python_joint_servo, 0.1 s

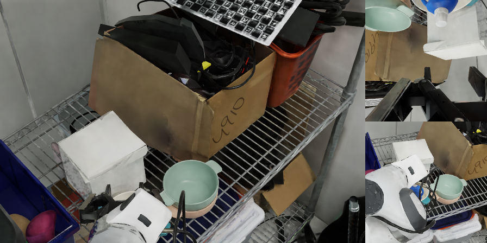R joints 72 59 -61 -136 28 196 46, 644 -39 218, 67 -52 -53, 60 80 -2, 55. Camera 169 237 1030, 49 -43 -76, -66 -76 0
arm.servo_j([1.259, 1.026, -1.061, -2.371, 0.487, 3.416, 0.802])
arm.gripper.move(0.055)

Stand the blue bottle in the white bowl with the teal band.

arm.servo_j([1.265, 0.974, -1.069, -2.385, 0.475, 3.385, 0.781])
